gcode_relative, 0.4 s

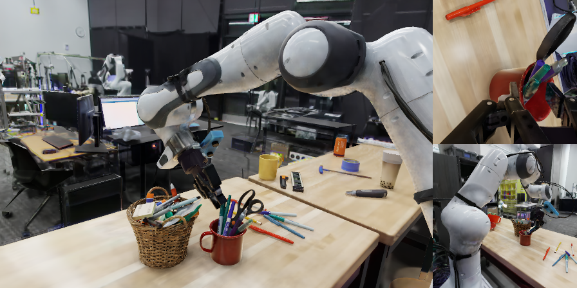R 489 13 116, -73 -13 -67, -67 31 67, 34. Camera 38 466 428, 71 -67 -23, -68 -73 6

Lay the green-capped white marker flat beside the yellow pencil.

G91 G1 X0.4 Y0.0 Z0.1 A0.1 B-0.1 C-0.2 S0.2
